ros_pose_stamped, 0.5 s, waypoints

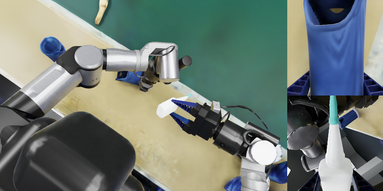R 322 -92 271, 2 98 -19, -54 -15 -83, 48. L 406 89 31, -12 36 -92, 95 30 0, 70. Camera 149 -102 1029, 19 14 -97, 56 -83 -1
right_pose: {position: {x: 0.3218, y: -0.0917, z: 0.2714}, orientation: {x: -0.738, y: 0.221, z: 0.173, w: 0.614}}
right_gripper: {position: 0.0477}
left_pose: {position: {x: 0.4057, y: 0.0886, z: 0.0308}, orientation: {x: -0.581, y: -0.790, z: -0.114, w: 0.157}}
left_gripper: {position: 0.0702}

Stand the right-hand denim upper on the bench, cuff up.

right_pose: {position: {x: 0.3216, y: -0.0910, z: 0.2716}, orientation: {x: -0.740, y: 0.218, z: 0.174, w: 0.612}}
right_gripper: {position: 0.0035}
left_pose: {position: {x: 0.4060, y: 0.0889, z: 0.0332}, orientation: {x: -0.579, y: -0.791, z: -0.115, w: 0.157}}
left_gripper: {position: 0.0115}
